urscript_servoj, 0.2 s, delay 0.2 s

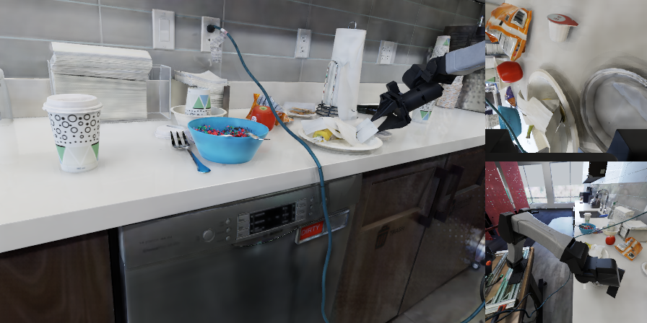R joints -33 123 101 -44 -51 24, 451 -121 53, 64 52 -57, -39 -43 -82, 35. Camera 133 801 234, 63 -70 -35, -72 -69 8
servoj([-0.5731, 2.1479, 1.7671, -0.7759, -0.8882, 0.4266])
rq_move(136)

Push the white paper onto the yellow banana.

servoj([-0.5720, 2.1599, 1.7852, -0.7879, -0.8912, 0.4156])
rq_move(255)
